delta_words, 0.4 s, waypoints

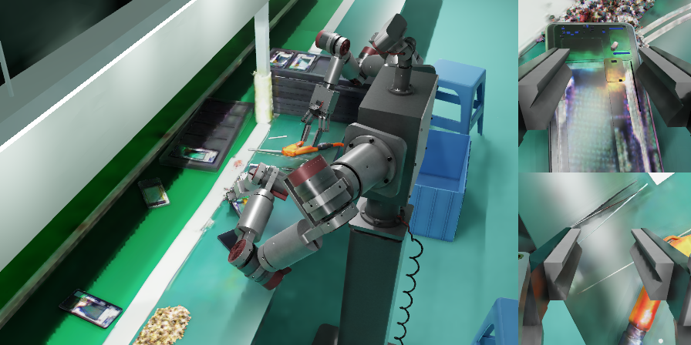R 180 1149 1879, -31 91 -29, -69 0 73, 39. L -54 1214 1637, -15 72 67, 95 -8 31, 48. Camera 1251, 0 56 83, 100 0 0

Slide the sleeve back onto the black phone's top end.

R tipaway 0 open 1 L up 8 away 22 tipnear 3 cw 24 tipleft 4 close 32
